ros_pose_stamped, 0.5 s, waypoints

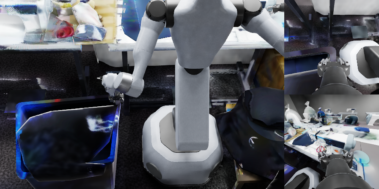R 292 -434 245, 72 33 -61, 40 -91 -2, 90. L 23 421 -257, 21 -9 -97, -5 -100 8, 35. Camera -1196 311 1385, 62 -2 -79, -3 -100 0
right_pose: {position: {x: 0.2923, y: -0.4343, z: 0.2453}, orientation: {x: -0.878, y: -0.180, z: -0.432, w: 0.102}}
right_gripper: {position: 0.0898}
left_pose: {position: {x: 0.0226, y: 0.4208, z: -0.2566}, orientation: {x: 0.993, y: -0.022, z: 0.105, w: 0.043}}
left_gripper: {position: 0.0352}

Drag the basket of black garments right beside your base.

left_pose: {position: {x: 0.0555, y: 0.3854, z: -0.2535}, orientation: {x: 0.990, y: -0.024, z: 0.129, w: 0.059}}
left_gripper: {position: 0.0311}
